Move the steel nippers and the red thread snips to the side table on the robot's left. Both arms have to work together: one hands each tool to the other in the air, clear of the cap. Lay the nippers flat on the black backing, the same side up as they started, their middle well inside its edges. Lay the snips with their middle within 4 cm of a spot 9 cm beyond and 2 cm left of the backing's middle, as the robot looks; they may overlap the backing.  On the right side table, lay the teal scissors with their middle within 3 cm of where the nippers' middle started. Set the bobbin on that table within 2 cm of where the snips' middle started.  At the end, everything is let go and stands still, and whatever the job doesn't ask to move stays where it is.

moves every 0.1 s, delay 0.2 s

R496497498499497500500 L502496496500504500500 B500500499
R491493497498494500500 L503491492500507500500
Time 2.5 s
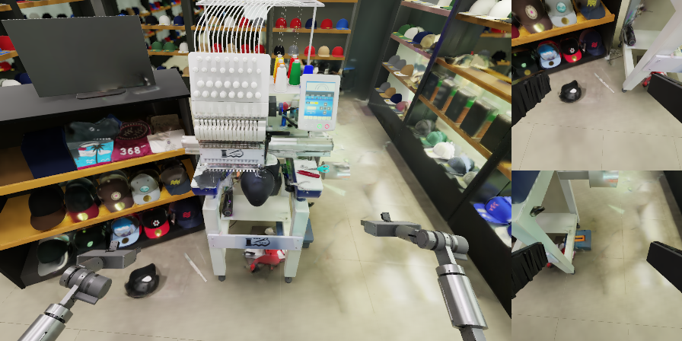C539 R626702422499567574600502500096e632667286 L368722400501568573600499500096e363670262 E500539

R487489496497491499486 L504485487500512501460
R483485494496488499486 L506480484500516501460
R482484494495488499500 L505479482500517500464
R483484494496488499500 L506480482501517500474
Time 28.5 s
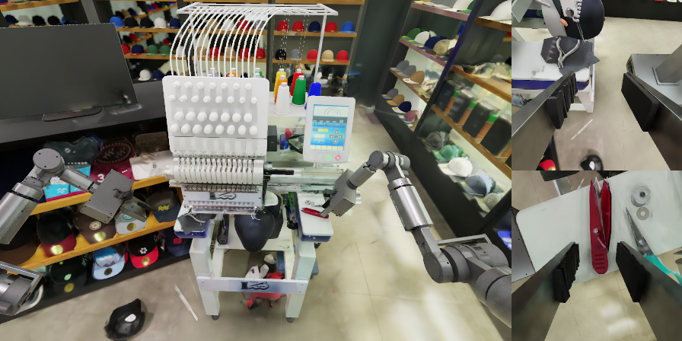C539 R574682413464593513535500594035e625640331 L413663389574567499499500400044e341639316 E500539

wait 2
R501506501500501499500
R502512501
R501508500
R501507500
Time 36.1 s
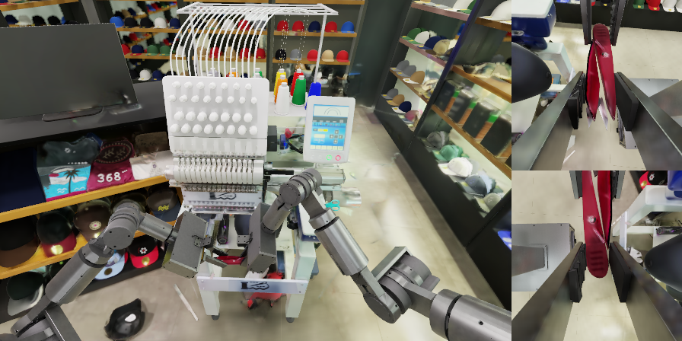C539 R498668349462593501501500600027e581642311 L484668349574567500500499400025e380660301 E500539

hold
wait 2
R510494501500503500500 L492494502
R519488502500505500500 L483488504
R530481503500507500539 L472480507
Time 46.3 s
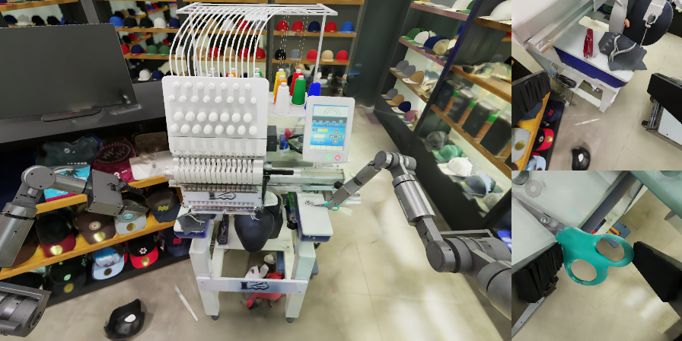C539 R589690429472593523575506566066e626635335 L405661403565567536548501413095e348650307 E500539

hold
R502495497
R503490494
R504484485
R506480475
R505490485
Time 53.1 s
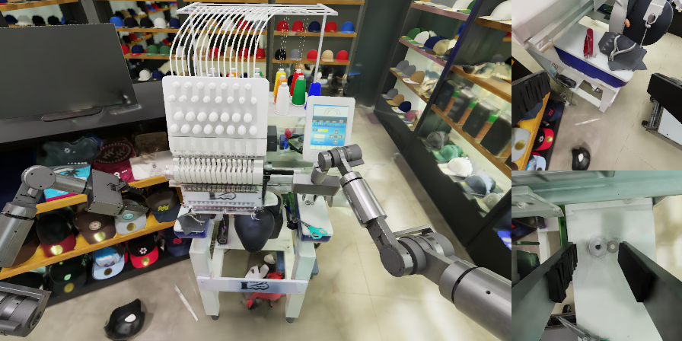C539 R562682429504593537600500490039e594631330 L405661403565567536548501413095e348650307 E500539

hold
R501506502
R502511505499499500500
R502509504
R501508503
R500511504
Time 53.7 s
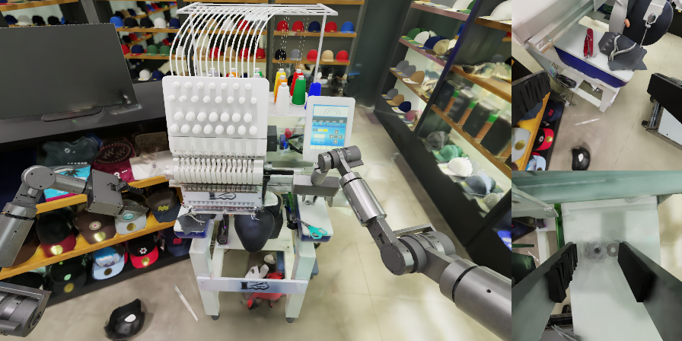C539 R563685430503593537600500491039e594630331 L405661403565567536548501413095e348650307 E500539

R500508503
R501505502
R501505502
R500503501500500500461
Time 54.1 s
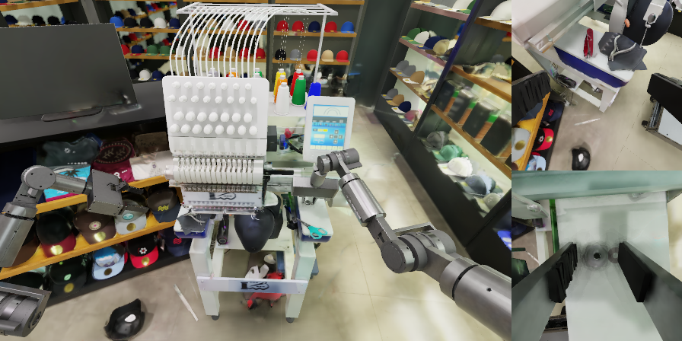C539 R563688432503593537600500491039e595629332 L405661403565567536548501413095e348650307 E500539

R500500500500500500461
R500500500500500500481
R500500500500500500481
R500500500500500500481
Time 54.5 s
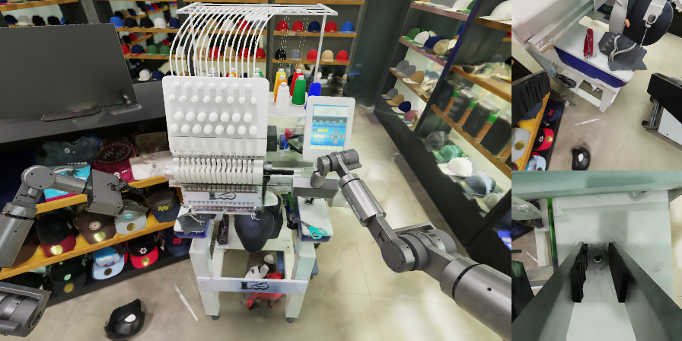C539 R563689432503593537600500491020e595629332 L405661403565567536548501413095e348650307 E500539

R499495498
R499490496
R502484486
R504478477e495518483
R502489486e494510488
R499499497
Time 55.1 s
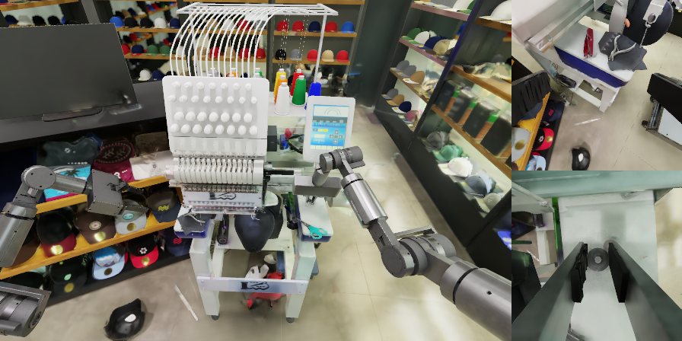C539 R564683428504593537600500491020e595632330 L405661403565567536548501413095e348650307 E500539

hold
hold
R502504492e501509493
R507510477e505524480
R508512474e506526478
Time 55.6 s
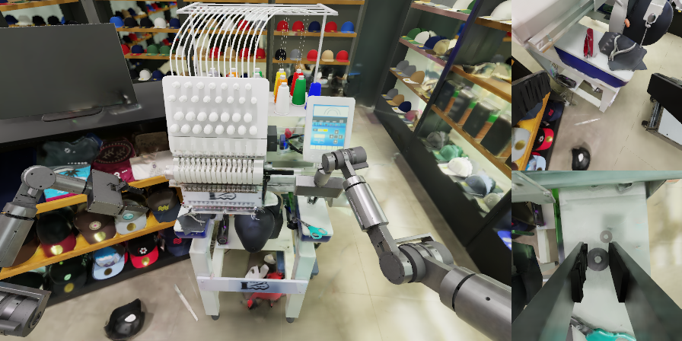C539 R564682425503593537600500491020e594635327 L405661403565567536548501413095e348650307 E500539

R504507487e503513489
R501502497
hold
hold
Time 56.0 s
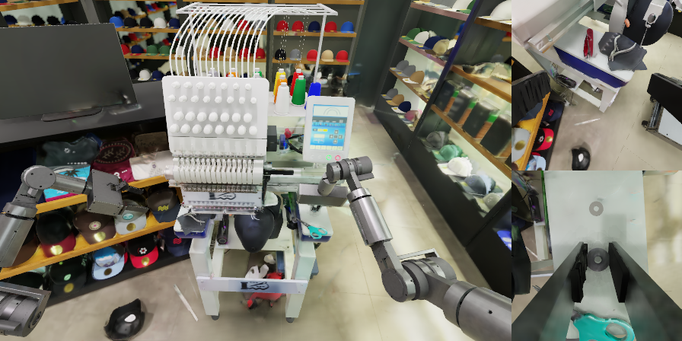C539 R566685418503593537600500491020e595641321 L405661403565567536548501413095e348650307 E500539

hold
R500506501501501500490
R499512501
R499511500
R500507500
R500503500500500500516
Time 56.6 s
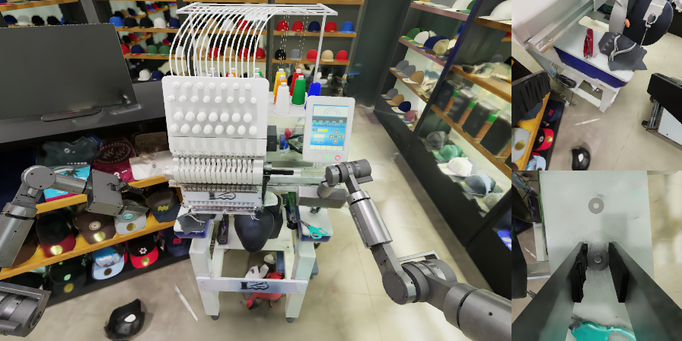C539 R566687418504593538600500490020e595642320 L405661403565567536548501413095e348650307 E500539

R500501500500500500516
R500500500500500500506
hold
hold
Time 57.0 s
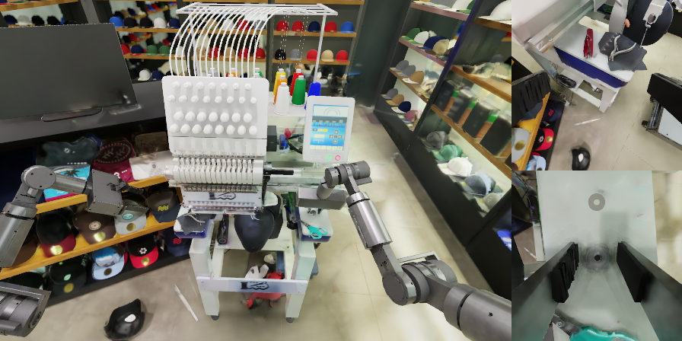C539 R566689418504593538600500490037e595643320 L405661403565567536548501413095e348650307 E500539

hold
R501487498500500500540
R502474496500500500540
R505465486500500500535
R508460475500500500520
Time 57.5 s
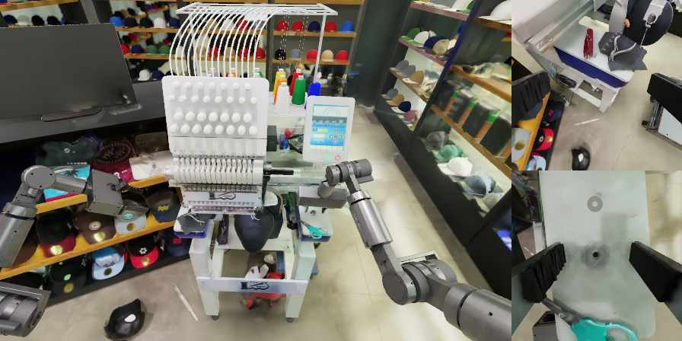C539 R566687417504593537600500490062e595642320 L405661403565567536548501413095e348650307 E500539

R509460473
R510460473
R508468478
R506474483
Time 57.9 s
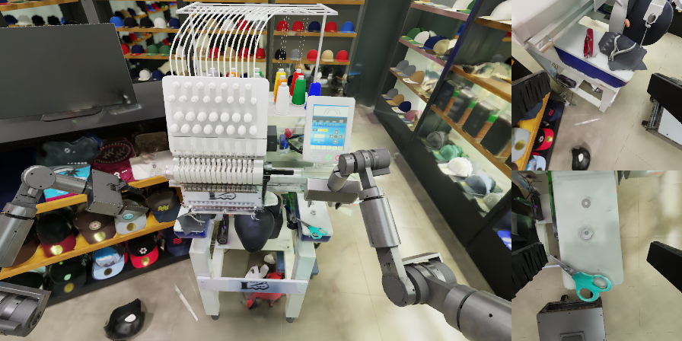C539 R570667406504593537600500490096e595643319 L405661403565567536548501413095e348650307 E500539

R503486491
R500497500
hold
hold
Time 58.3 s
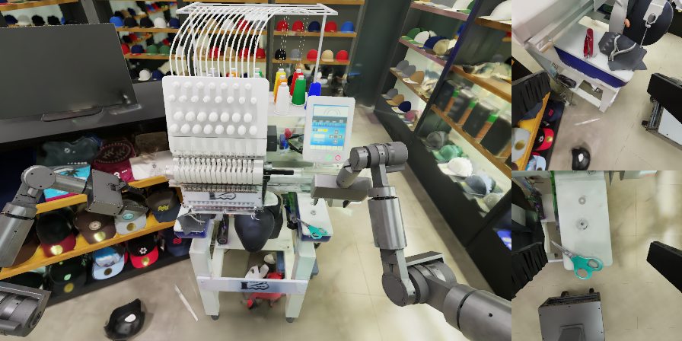C539 R572659400504593537600500490096e595643319 L405661403565567536548501413095e348650307 E500539

hold
hold
hold
hold
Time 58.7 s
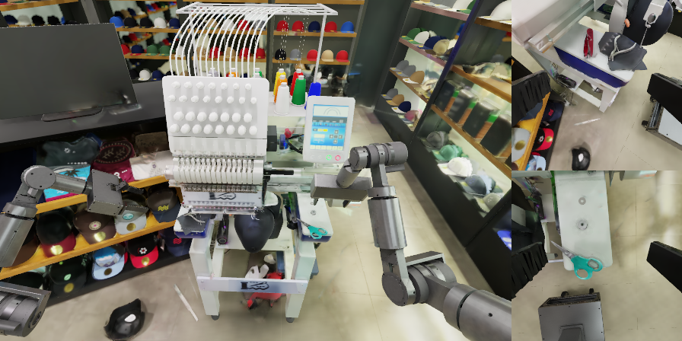C539 R572659400504593537600500490096e595643319 L405661403565567536548501413095e348650307 E500539

hold
hold
hold
hold
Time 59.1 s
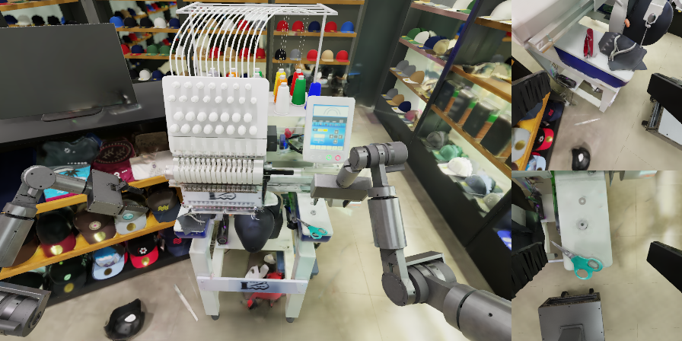C539 R572659400504593537600500490096e595643319 L405661403565567536548501413095e348650307 E500539

hold
hold
hold
hold
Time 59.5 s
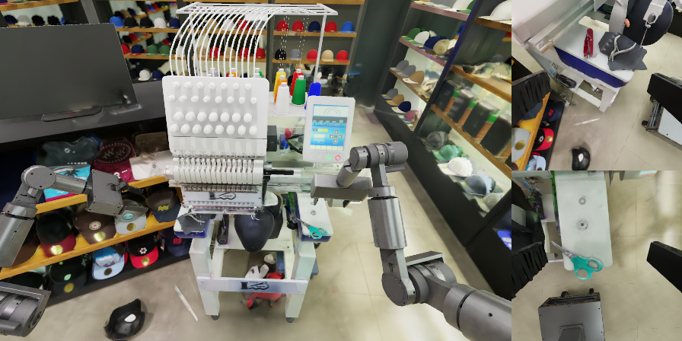C539 R572659400504593537600500490096e595643319 L405661403565567536548501413095e348650307 E500539

done
